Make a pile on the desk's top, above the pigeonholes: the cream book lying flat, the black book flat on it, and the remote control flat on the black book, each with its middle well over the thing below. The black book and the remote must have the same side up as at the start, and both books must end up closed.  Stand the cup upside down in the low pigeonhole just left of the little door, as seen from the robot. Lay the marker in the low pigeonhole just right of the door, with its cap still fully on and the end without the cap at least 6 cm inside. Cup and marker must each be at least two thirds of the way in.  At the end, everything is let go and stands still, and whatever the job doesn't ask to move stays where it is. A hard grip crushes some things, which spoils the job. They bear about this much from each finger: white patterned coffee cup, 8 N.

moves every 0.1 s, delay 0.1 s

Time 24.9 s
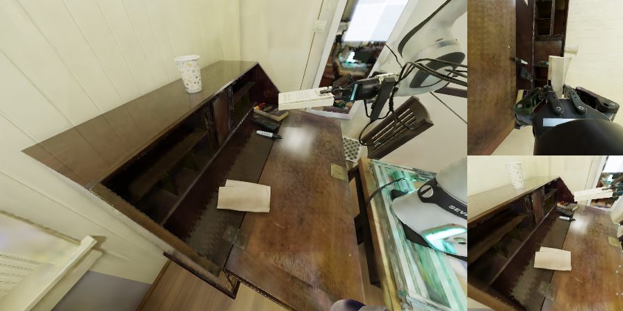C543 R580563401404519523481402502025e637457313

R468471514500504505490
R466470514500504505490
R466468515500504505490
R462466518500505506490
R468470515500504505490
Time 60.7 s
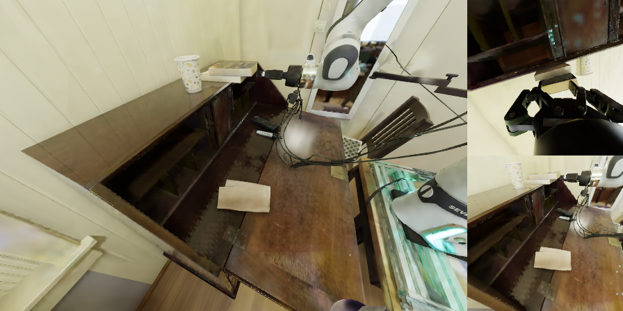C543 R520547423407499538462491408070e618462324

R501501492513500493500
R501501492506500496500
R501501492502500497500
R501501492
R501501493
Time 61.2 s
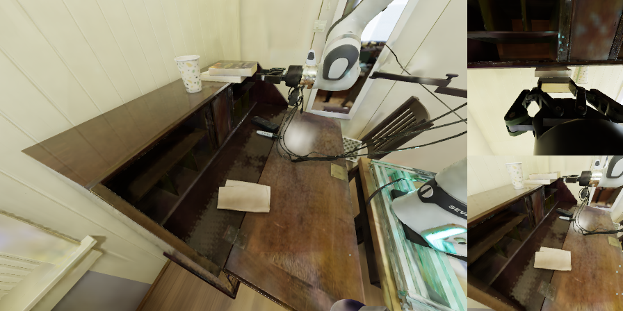C543 R520548423407500538462500407070e618462324

R501500495
R501500498
hold
hold
hold
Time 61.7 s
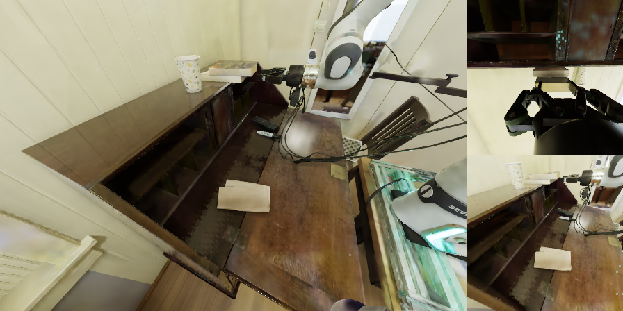C543 R521547421407501538462500407070e618461322

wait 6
R491500505
R483500508
R474500512
R467501515
R462503517
R459505519
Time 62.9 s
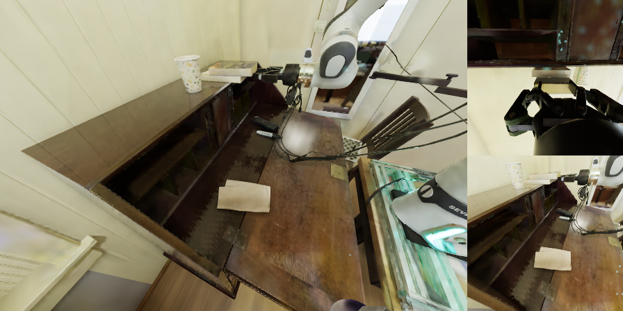C543 R515546423408501538462500408070e616463324

R459506520
R461506520
R466506517
R471506516
R475506514
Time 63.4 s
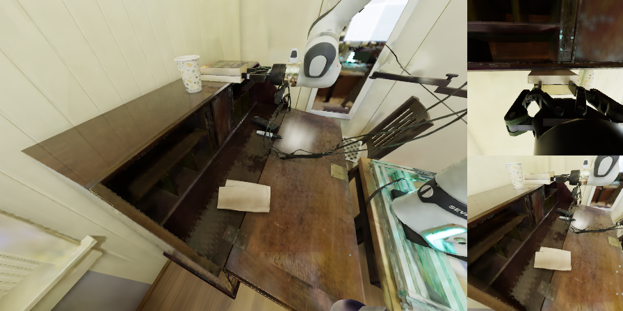C543 R504547427407501538462501407070e611466328

R478505513
R479505512
R482505510e484510507
R483505509e484510506
R483505508
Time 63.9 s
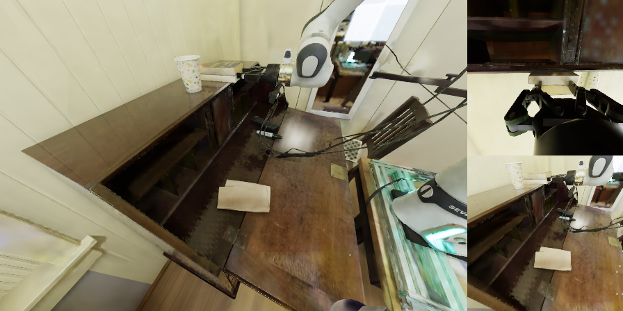C543 R500547430408501538462501408070e608468330

R482505508
R484505509
R487505508
R489505507
R491505506
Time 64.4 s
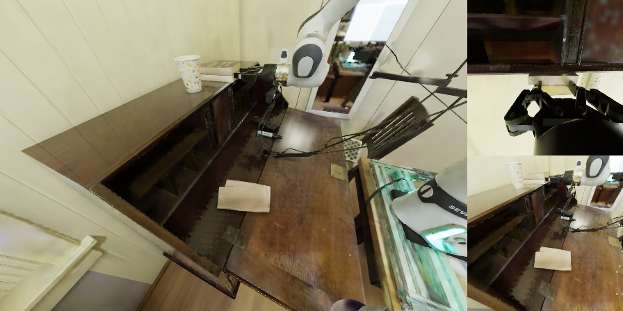C543 R497547430408501538462501408070e606469331

R492505506
R493505506
R494505505
R495504504
R497502502
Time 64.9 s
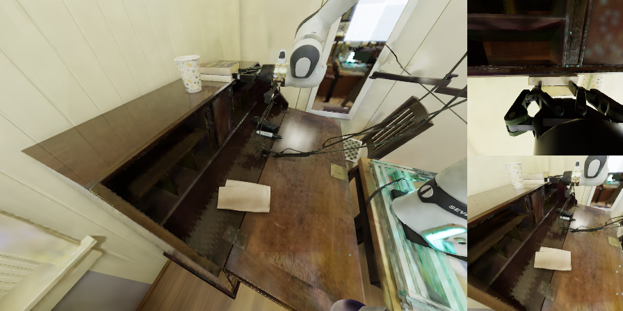C543 R495548432407501538462500407070e604470331

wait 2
R502499499
R502499499
R502499499
R502499499
R502499499
R502499499
R502499499
R502499499
R514499494
R526499489
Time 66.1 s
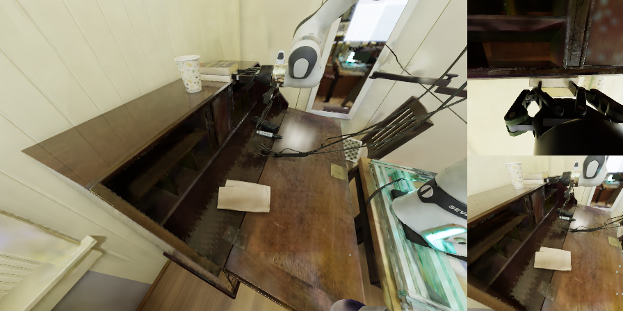C543 R495549432408501538462500408070e605470332

R539498482
R548496476
R553493472
R554500471499501497500
R552508472497503494500
